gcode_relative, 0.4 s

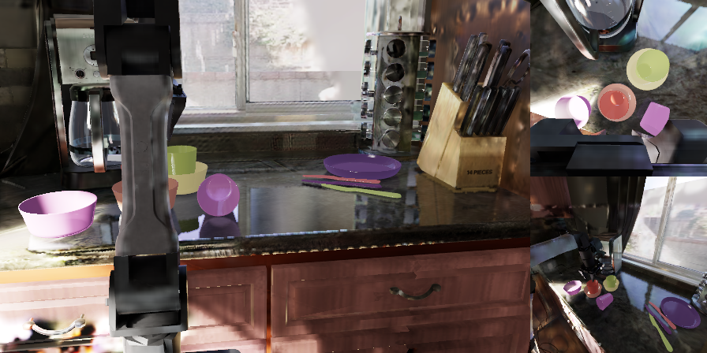R 354 26 149, 25 15 -96, 30 -95 -7, 50. Camera -456 -73 298, 96 -11 -27, -12 -99 0

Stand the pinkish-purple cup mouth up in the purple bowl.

G91 G1 X12.0 Y-76.1 Z-35.7 A-3.2 B5.8 C-13.5 S74.0
